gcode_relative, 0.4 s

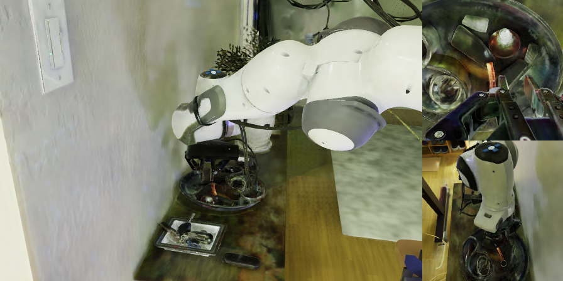R 610 -539 102, 10 -26 -96, 98 21 5, 25. Camera 405 508 622, 17 -92 -36, -98 -18 0

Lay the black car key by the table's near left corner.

G91 G1 X10.3 Y54.3 Z-8.0 A7.1 B0.6 C-6.5 S26.0
